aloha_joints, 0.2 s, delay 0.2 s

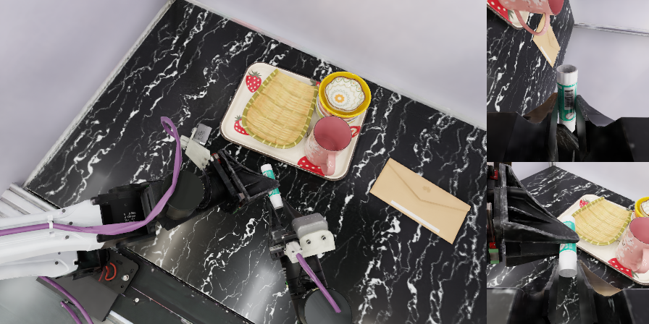R joints 52 71 32 34 9 1, 265 -5 220, 73 68 -7, 68 -73 0, 19. L joints -45 70 38 11 -14 -93, 292 29 215, 82 -47 -34, 27 -21 94, 19. Camera 148 1 766, 28 15 -95, 47 -88 0
[-0.782, 1.218, 0.668, 0.186, -0.239, -1.615, 0.21, 0.901, 1.237, 0.557, 0.597, 0.153, 0.022, 0.21]

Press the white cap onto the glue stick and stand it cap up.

[-0.776, 1.218, 0.662, 0.187, -0.247, -1.622, 0.66, 0.905, 1.239, 0.558, 0.587, 0.155, 0.022, 0.00]
